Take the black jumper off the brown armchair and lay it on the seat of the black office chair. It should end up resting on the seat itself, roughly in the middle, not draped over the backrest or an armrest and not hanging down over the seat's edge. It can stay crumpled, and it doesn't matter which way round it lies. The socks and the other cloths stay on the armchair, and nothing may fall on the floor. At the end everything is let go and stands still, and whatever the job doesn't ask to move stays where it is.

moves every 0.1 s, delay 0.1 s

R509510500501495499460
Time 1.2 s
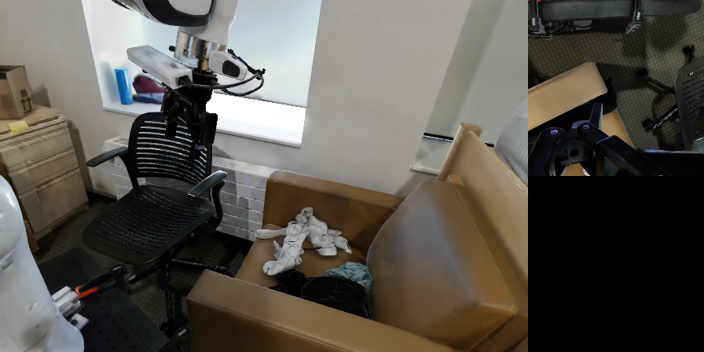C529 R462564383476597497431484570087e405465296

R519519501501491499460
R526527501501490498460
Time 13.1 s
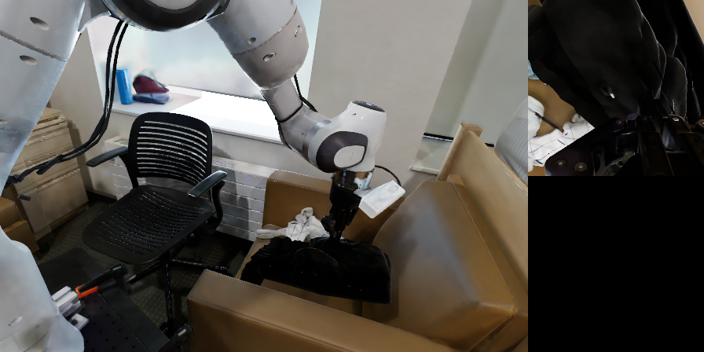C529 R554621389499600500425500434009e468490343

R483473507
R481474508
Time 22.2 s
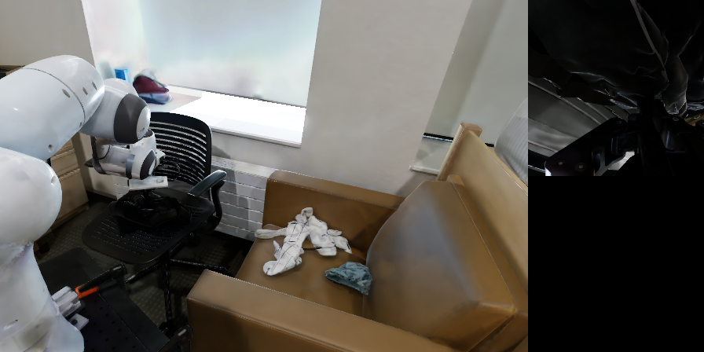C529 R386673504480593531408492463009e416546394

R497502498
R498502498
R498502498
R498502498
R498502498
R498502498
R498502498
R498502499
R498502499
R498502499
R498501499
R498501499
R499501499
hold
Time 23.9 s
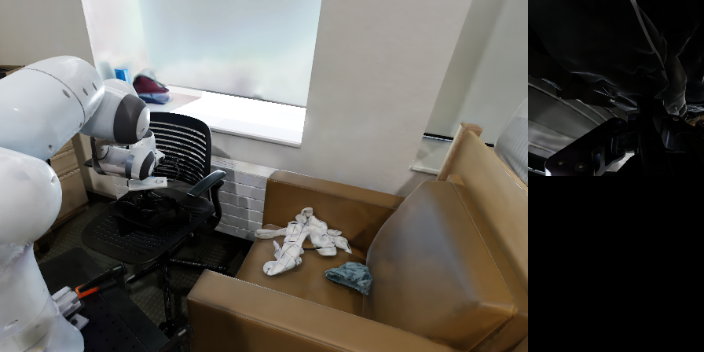C529 R385674504479593530408492463009e416547394

R500500499500500500526
R502498501500500500516
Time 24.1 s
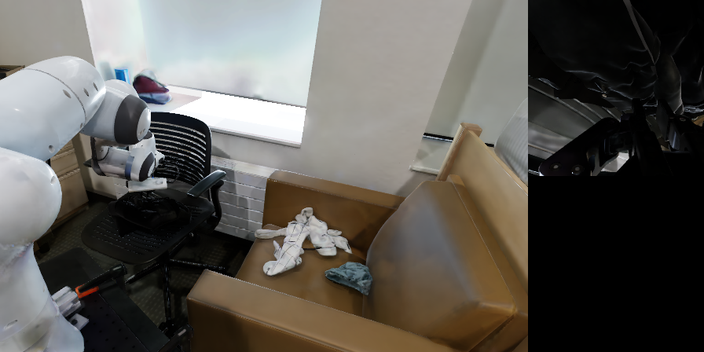C529 R385674503479593531408491462024e417547394

R504489499500500500507
R506480495
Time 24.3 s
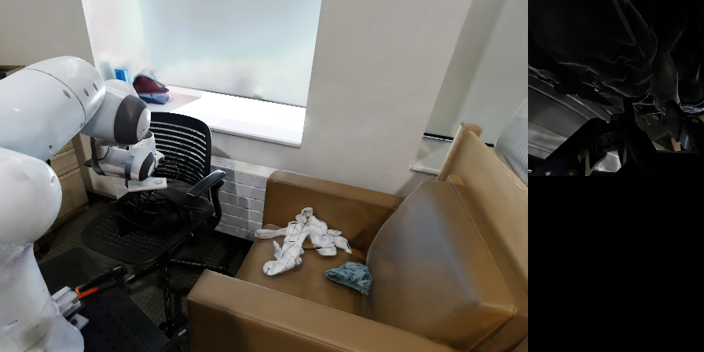C529 R385674504479593531408491462035e417546394

R508466488
R511459485
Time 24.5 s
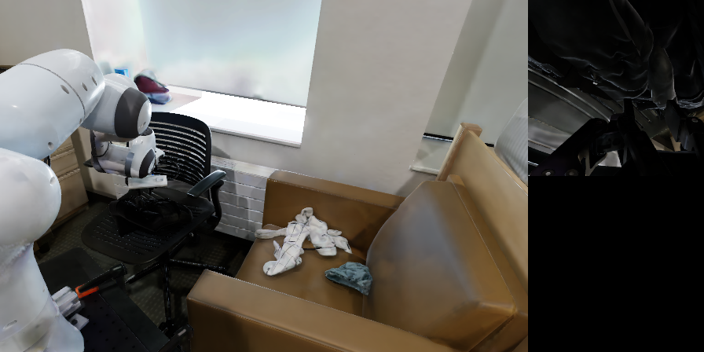C529 R386669503479593531408491462035e418541394

R512457483
R511457483
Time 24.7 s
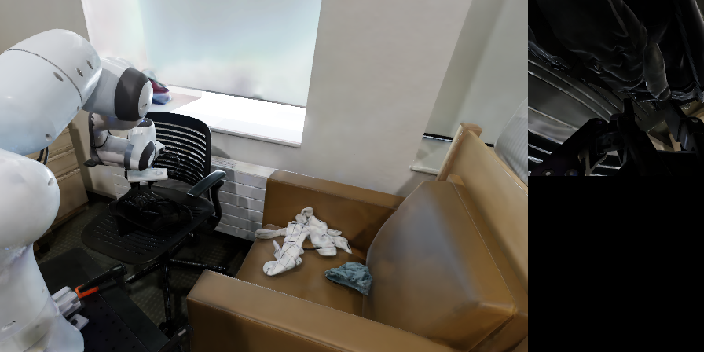C529 R388660500479593531408491462035e420531393

R510459483
R511460484
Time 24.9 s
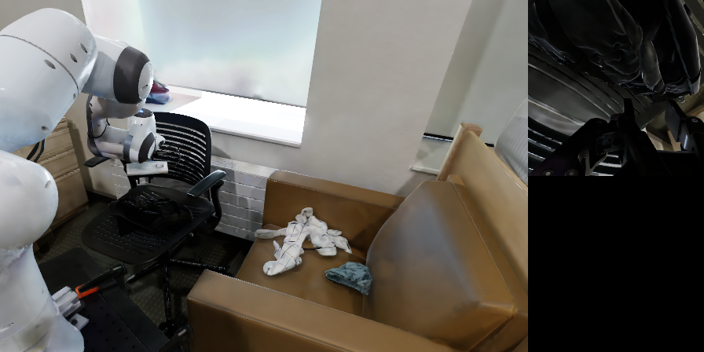C529 R390652497479593531408491462035e422522391

R507477490
R503494495
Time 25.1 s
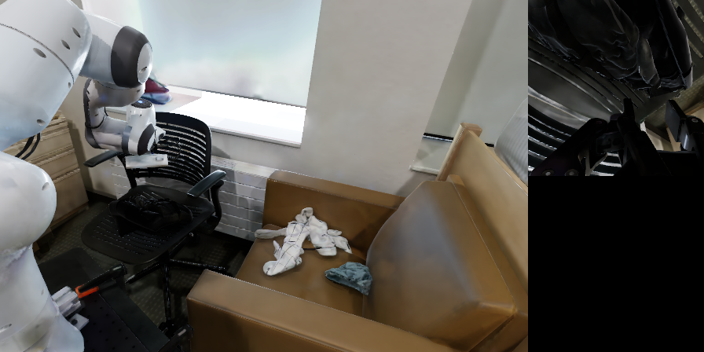C529 R391644495479593531408491462035e424515388

R500504499
R501501501
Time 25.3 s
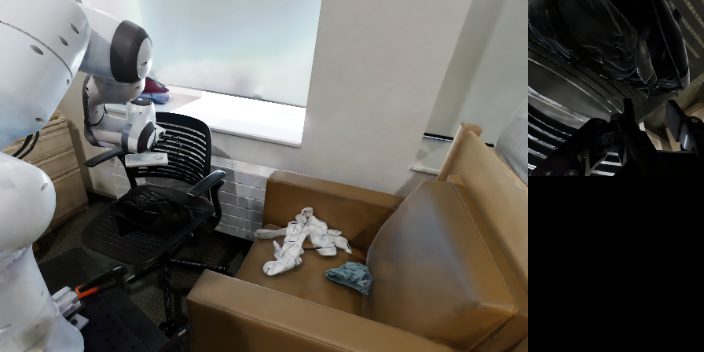C529 R391644493478593530408491462035e425513387

R503498502
R502499500
